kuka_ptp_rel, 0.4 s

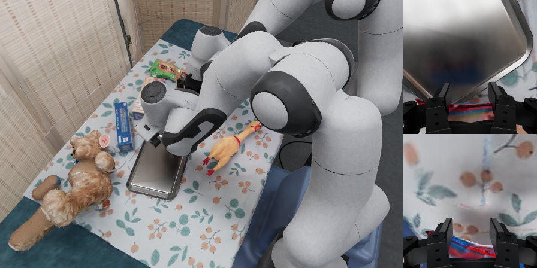R joints 9 23 7 -128 16 162 54, 572 -82 77, 17 18 -97, -98 17 -14, 40. L joints -29 22 14 -127 -37 152 -102, 550 94 76, 8 -22 -97, 95 -26 14, 40. Camera 154 593 981, 27 -51 -81, -88 -48 1

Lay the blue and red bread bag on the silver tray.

R: PTP_REL {A1 6.35, A2 1.46, A3 -1.28, A4 2.23, A5 -2.48, A6 0.02, A7 7.47}
R: GRIP(39.7)
L: PTP_REL {A1 4.04, A2 -1.71, A3 1.44, A4 -2.22, A5 -0.58, A6 -1.10, A7 6.04}
L: GRIP(40.5)
